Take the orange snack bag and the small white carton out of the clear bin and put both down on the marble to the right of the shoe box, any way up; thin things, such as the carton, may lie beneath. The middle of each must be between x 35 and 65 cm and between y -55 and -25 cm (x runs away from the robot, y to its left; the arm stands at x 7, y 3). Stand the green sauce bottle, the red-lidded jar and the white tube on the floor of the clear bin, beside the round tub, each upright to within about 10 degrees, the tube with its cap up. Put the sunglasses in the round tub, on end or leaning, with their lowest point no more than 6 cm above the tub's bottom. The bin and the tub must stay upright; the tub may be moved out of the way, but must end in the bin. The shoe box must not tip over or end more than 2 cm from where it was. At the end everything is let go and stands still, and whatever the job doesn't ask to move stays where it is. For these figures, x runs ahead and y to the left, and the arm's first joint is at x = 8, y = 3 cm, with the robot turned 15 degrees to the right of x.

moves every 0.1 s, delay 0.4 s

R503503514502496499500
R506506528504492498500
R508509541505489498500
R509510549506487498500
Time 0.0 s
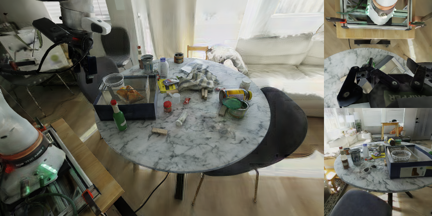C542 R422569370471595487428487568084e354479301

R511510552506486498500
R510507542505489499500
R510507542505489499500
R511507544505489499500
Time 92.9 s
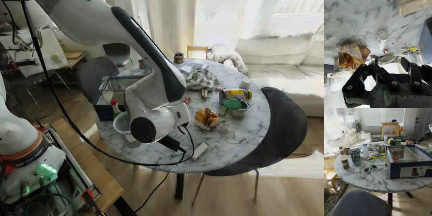C542 R512621375532559574415482550060e419491347

R499507494
R500505496
R500502498
hold
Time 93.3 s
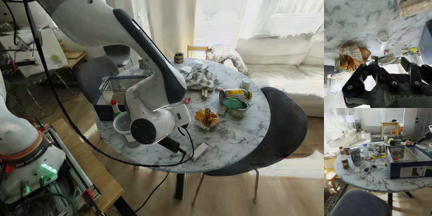C542 R512622374532559574416482551060e420491347

hold
hold
hold
hold
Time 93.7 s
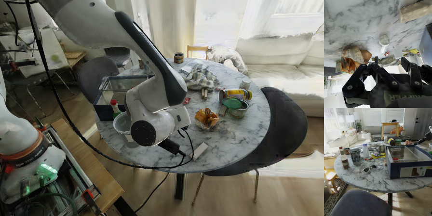C542 R512624373532560573416482551060e421492347

hold
R501511505
R503521508
R505529510
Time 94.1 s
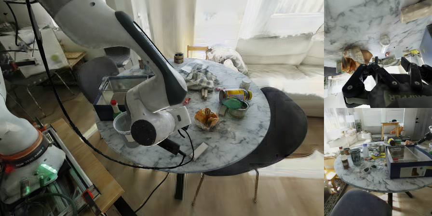C542 R512624372532561573416483551060e421492348

R506528507
R507527505
R508523504
R508518503
R508515503
R507513503502501498500
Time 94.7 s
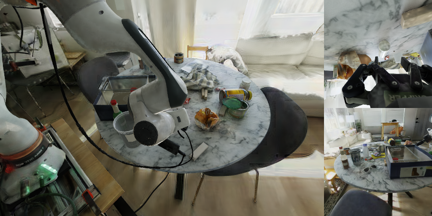C542 R512630375531562572416482551060e424495350

R506511503503501498500
R506511503503501499500
R505511503503500499500
R505508502503500499500
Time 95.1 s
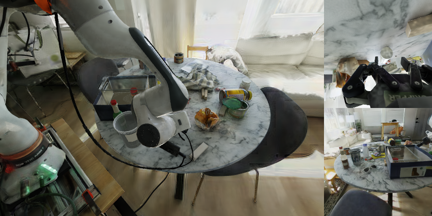C542 R513636376531563572416483551060e427499352

R505505502503500498500
R504503501503500498500
R504501501503501498500
R503500501503501499500
